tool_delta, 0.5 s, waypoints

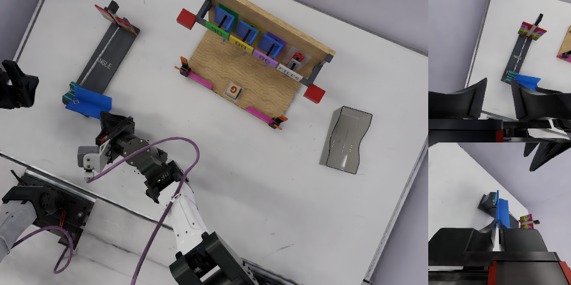R -272 763 86, -87 18 46, 22 -70 68, 5. L -414 663 162, 11 64 76, 99 0 -14, 60. Camera 865, 0 100 3, 100 0 0

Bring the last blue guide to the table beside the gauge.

R488490503500502500495 L500500500500500500501
